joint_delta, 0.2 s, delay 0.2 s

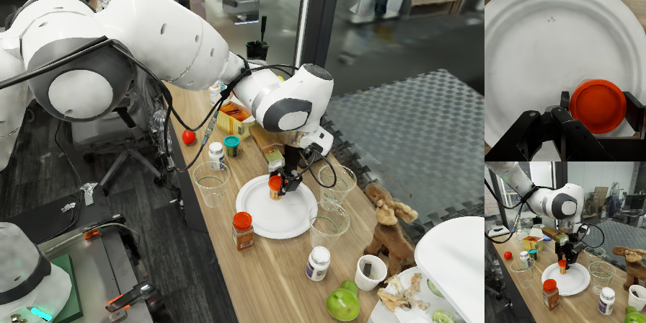R joints -7 36 5 -97 -2 122 7, 625 -17 49, -19 4 -98, 15 99 1, 51. Camera 251 -506 742, 34 62 -70, 88 -48 0

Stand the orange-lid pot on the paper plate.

R504509496515494491506460
